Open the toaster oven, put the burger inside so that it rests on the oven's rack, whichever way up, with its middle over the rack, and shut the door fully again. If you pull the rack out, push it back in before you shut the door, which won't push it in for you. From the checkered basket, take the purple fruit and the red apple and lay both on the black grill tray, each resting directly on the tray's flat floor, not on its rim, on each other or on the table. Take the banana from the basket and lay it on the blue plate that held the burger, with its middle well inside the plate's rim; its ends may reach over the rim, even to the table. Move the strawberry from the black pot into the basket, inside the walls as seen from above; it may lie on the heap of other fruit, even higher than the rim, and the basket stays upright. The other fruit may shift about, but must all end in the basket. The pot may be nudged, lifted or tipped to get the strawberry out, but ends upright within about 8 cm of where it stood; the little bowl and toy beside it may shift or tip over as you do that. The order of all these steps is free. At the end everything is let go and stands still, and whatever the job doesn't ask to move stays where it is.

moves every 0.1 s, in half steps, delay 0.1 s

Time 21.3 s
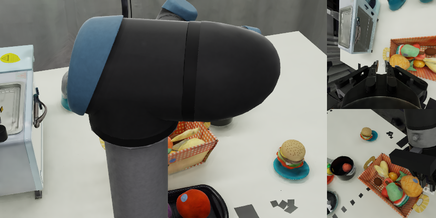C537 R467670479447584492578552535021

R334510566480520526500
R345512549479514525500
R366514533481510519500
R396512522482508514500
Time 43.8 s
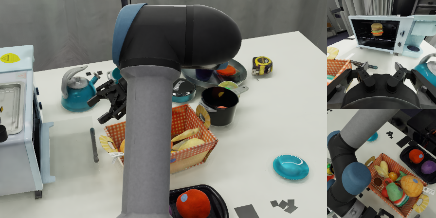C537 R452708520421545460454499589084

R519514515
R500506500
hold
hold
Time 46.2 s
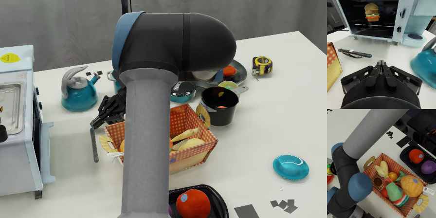C537 R448721521423550461455500589001

R495472496
R495460496
R489442497
R486432496
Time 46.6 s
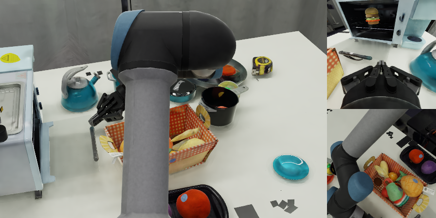C537 R447716521423550460455501589001

R475422495
R467418493
R455418492
R450422491
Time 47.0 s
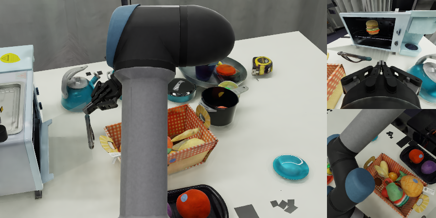C537 R443704520423550460455501589001

R443430487
R441434486
R438444486
R437452488
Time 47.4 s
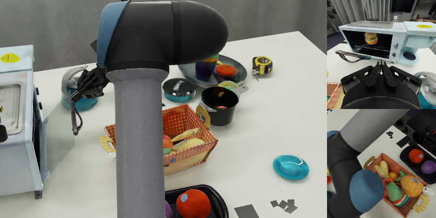C537 R433692518423550460455501589001

R449466489
R461474491
R472482494
R474484494
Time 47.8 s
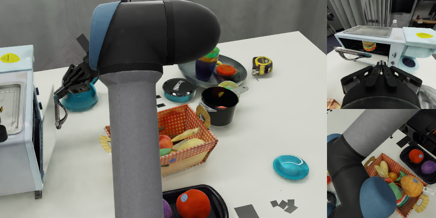C537 R425688516423550460455501589001

R477484494
R478488493
R479492495
R480494497
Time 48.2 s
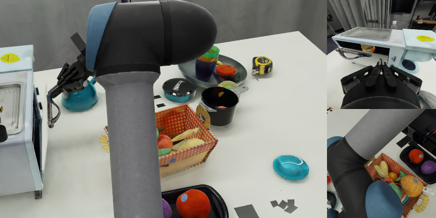C537 R422687516423550460455501589001

R482494496
R484496495
R486498496
R484492495
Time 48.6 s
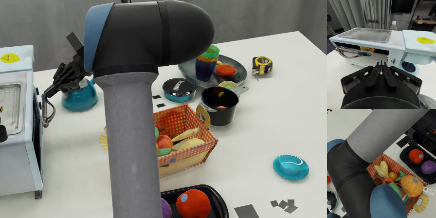C537 R419687516423550461455501589001

R478486493
R477482494
R479480495
R486484496
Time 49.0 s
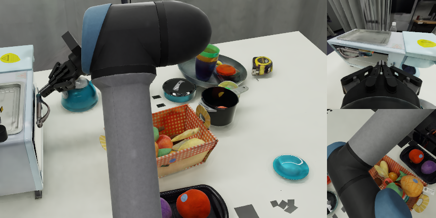C537 R416685515423550460455501589001

R492488498
R497492499
R497492499
R496492497
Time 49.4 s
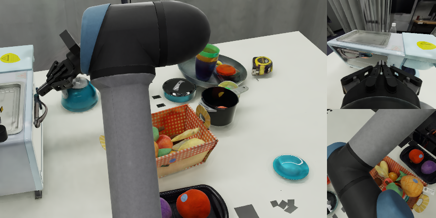C537 R415684515423550460455501589001

R498494496
R499496498
hold
hold
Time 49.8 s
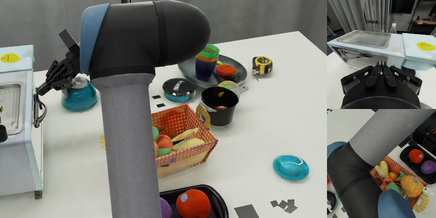C537 R415684514423550461455501589001

R497498499
R496498500
R497498499
R497498499
R497500499
R496500500
R496500500
R497500499
hold
R497500499
R497500499
R497500499
R509488500
R523478501
R541462496504506491540
R551454489506510481540
R558444481507514471540
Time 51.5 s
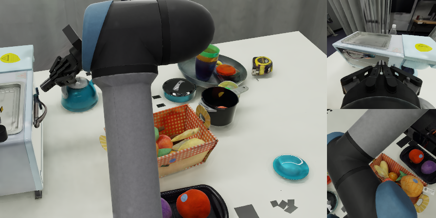C537 R421678513424555464457501590016

R560444477507514467540
R562444476508516464540
R562444476507518462533
R542464485504512478520
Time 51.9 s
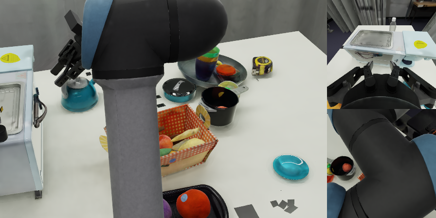C537 R430669510434569472465505594061

R521486493502506490507
R504504500
R503504501
R503504501
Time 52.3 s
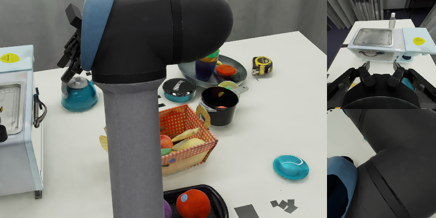C537 R433665508437574475469505595074

R503502501
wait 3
R514510501501500497500
R552530504502504487500
R607558504507510476500
R659580501510518463500
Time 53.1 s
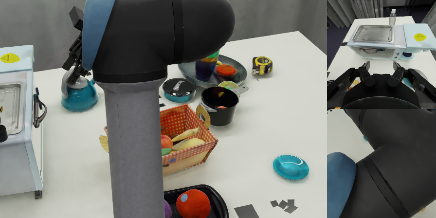C537 R439669509441577477471506595074

R700592493512522455500
R725594480513526448500
R737590464512528446500
R731580449511530444500
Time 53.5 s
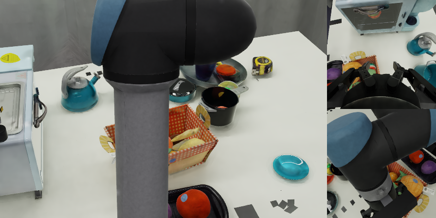C537 R475686506463593490486505599074

R715566440508530448500
R684550436507526453500
R642534443504522466500
R586518461504514478500
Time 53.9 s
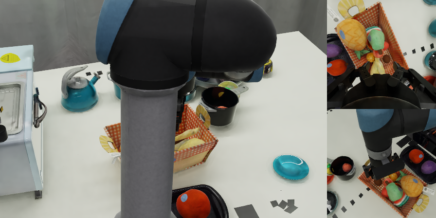C537 R516698494496600499507501600074

R538506482502506490500
R509500495
R501498502
hold
